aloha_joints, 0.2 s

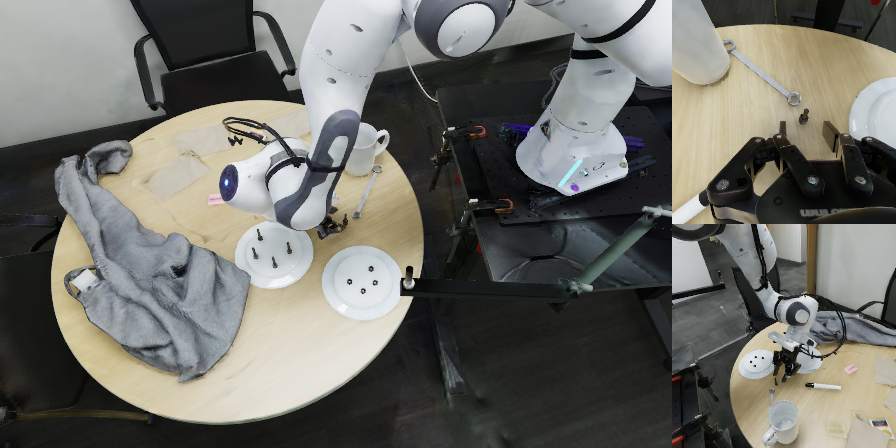R joints -1 63 0 -93 -12 117 -3, 451 -41 34, -62 -17 -77, -20 98 -5, 50. Camera 546 524 925, -9 -53 -85, -99 16 0
[-0.017, 1.092, 0.007, -1.623, -0.203, 2.050, -0.059, 0.57]

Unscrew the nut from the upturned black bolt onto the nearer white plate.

[-0.029, 0.907, -0.011, -1.945, -0.198, 2.374, 0.061, 0.57]
